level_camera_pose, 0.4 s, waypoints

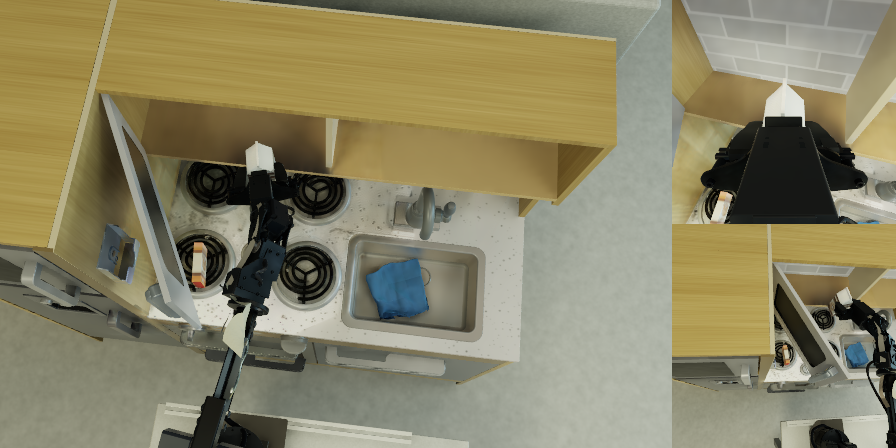R -105 911 363, -12 50 86, 99 0 14, 39. Camera 1249, 0 95 30, 100 0 0
R474728341488550586599500514039

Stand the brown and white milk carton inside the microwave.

R476730357487552585599501514000
